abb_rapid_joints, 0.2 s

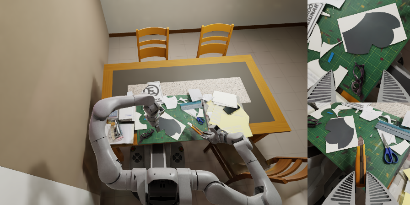R joints -145 -64 53 -127 42 -46 42, 381 -343 82, 42 40 -81, 68 -73 0, 25. L joints -26 25 116 -101 -144 61 39, 438 43 118, 9 -1 -100, -77 -63 -6, 118. Camera -114 38 1359, 52 0 -85, 0 -100 0
T_ROB_R: MoveAbsJ [-145.0,-64.4,53.2,-127.1,41.6,-46.2,41.7], vmax, fine, tool0;
T_ROB_R: g_MoveTo 25.3;
T_ROB_L: MoveAbsJ [-25.6,25.5,115.9,-100.8,-143.6,61.0,39.5], vmax, fine, tool0;
T_ROB_L: g_MoveTo 118.2;

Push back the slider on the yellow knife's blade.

T_ROB_R: MoveAbsJ [-141.3,-66.1,49.0,-135.4,48.1,-51.1,32.4], vmax, fine, tool0;
T_ROB_R: g_MoveTo 0.0;
T_ROB_L: MoveAbsJ [-24.9,13.2,116.2,-80.9,-151.7,65.9,38.3], vmax, fine, tool0;
T_ROB_L: g_MoveTo 120.0;
